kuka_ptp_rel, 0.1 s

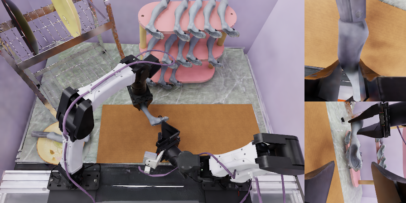R joints 86 73 12 52 46 -68, 162 -38 149, 77 63 -11, 25 -13 96, 67. L joints -41 113 103 -73 -5 -60, 282 38 134, 14 -1 -99, 32 -95 6, 29. Camera -184 19 944, 52 -2 -86, 0 -100 3

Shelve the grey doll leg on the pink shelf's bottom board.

R: PTP_REL {A1 0.01, A2 0.02, A3 -0.04, A4 0.06, A5 0.01, A6 0.01}
R: GRIP(66.8)
L: PTP_REL {A1 0.00, A2 0.16, A3 0.07, A4 0.00, A5 -0.01, A6 -0.08}
L: GRIP(0.0)
